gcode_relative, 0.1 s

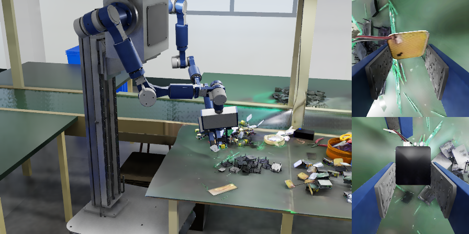R 451 0 130, 0 40 -92, 95 30 13, 38. L 407 90 47, 34 -51 -79, -75 36 -56, 38. Base. Camera 858 -1683 865, -33 88 -34, 94 35 0

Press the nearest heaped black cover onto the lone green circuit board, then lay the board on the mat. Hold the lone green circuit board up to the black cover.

T1 G91 G1 X-0.3 Y7.4 Z-2.2 A-0.1 B-0.2 C0.3 S0.0
T2 G91 G1 X0.0 Y0.0 Z0.0 A0.0 B0.0 C0.0 S0.0
